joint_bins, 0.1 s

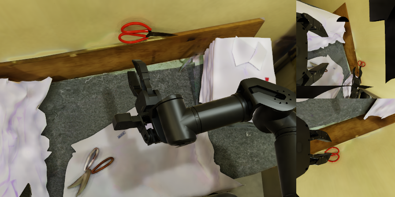R joints -76 -22 88 -115 -72 69 -74, 544 40 227, 97 14 -22, 26 -37 89, 53. L joints 37 25 81 -147 27 64 -74, 268 436 251, 75 -34 -57, -42 -91 0, 108. Camera 173 67 1015, 31 -6 -95, -20 -98 0

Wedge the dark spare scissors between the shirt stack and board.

123 125 130 121 128 127 143 144 128 128 128 128 128 128 128 255
